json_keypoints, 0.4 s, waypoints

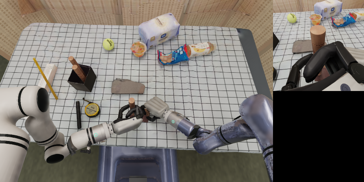R 292 -36 7, -33 50 -80, 83 56 1, 10, tips -5 95 111, -20 107 139, -22 77 84, -37 81 73, -51 82 59. L 305 29 146, 83 -10 -55, -12 -99 -1, 22, tips -4 93 120, 16 115 145, 16 79 82, 31 83 70, 47 86 60. Camera 142 7 739, 36 1 -93, 1 -100 -1
{"right": {"points": [332.5, -96.7, 102.3, 279.8, -44.8, 6.5, 305.0, -27.6, 6.8], "thumb": [-5.5, 95.4, 111.2], "index": [-19.9, 107.5, 139.3], "middle": [-21.6, 76.9, 84.5], "ring": [-37.2, 81.5, 73.1], "little": [-51.0, 81.7, 58.8]}, "left": {"points": [205.3, 40.7, 211.8, 302.0, 8.1, 145.4, 307.2, 49.3, 145.6], "thumb": [-4.1, 92.7, 119.8], "index": [16.2, 114.7, 144.7], "middle": [16.0, 79.3, 81.7], "ring": [31.4, 83.4, 70.3], "little": [47.1, 86.4, 59.8]}}

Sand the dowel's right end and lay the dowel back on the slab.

{"right": {"points": [331.4, -97.7, 100.0, 277.7, -46.7, 4.3, 303.6, -29.0, 4.4], "index": [-19.9, 107.4, 139.3]}, "left": {"points": [207.8, 41.0, 216.8, 305.9, 18.5, 150.8, 308.4, 38.4, 150.7], "thumb": [-4.0, 92.6, 120.1], "index": [16.2, 114.3, 144.5]}}
